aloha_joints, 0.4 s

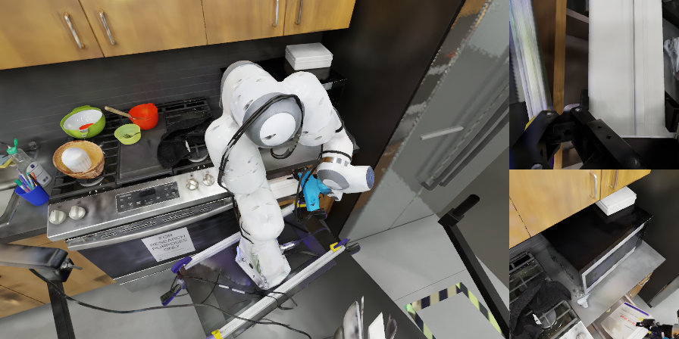R joints -104 -13 4 -164 44 113 -39, 244 104 241, -27 69 -68, 18 73 66, 66. Camera -222 -354 1039, 36 57 -74, 85 -53 0
[-1.809, -0.232, 0.065, -2.869, 0.776, 1.967, -0.679, 0.74]

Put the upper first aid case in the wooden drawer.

[-1.756, -0.116, 0.108, -2.860, 0.887, 2.071, -0.735, 0.29]
